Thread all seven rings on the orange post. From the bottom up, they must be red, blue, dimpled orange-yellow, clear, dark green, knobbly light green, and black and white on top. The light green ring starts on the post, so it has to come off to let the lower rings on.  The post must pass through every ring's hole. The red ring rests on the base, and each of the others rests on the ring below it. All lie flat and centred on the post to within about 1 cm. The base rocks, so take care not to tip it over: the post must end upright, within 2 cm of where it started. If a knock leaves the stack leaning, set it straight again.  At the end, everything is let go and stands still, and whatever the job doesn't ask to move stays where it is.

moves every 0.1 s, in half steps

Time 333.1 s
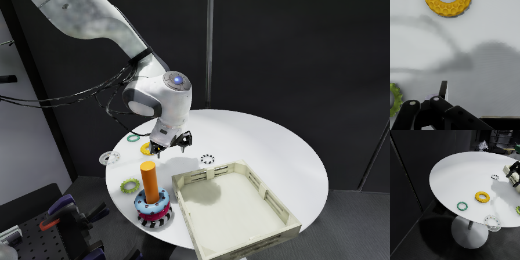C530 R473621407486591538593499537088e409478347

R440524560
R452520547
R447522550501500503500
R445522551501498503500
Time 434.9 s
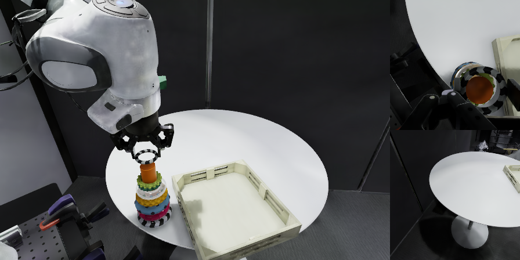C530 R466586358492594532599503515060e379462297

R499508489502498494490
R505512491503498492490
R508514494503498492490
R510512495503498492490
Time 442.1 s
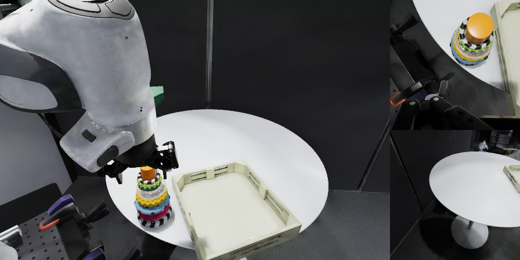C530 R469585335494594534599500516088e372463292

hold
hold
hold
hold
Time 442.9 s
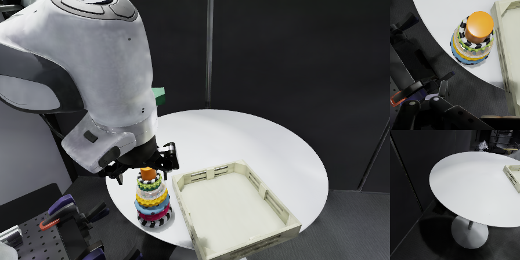C530 R470586334494594533599501516088e373463292

hold
hold
hold
hold
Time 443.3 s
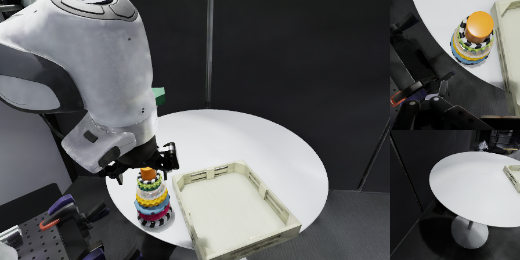C530 R470586334494594533599501516088e373463292

hold
hold
hold
hold
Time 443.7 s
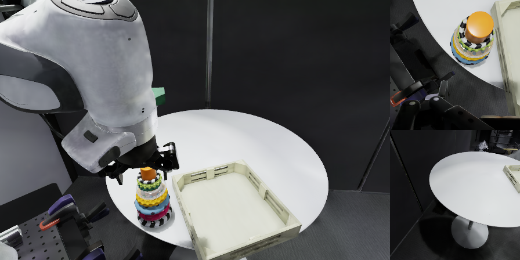C530 R470586335494594533599501516088e373463292

done
